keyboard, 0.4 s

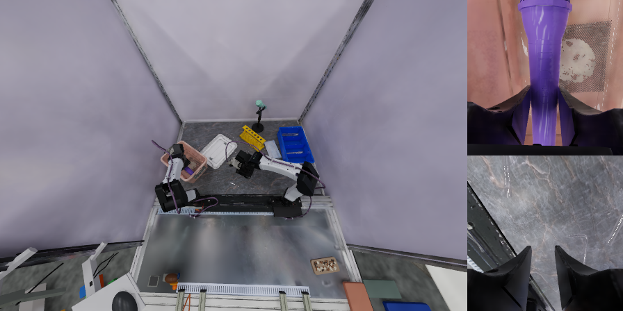R 55 841 318, -29 95 8, 36 3 93, 31. L -395 862 400, -42 86 30, 65 5 76, 33. Camera 955, -3 87 49, 100 4 0

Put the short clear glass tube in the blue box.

R> a35 f22 s18 e2 j1 L> f26 x33
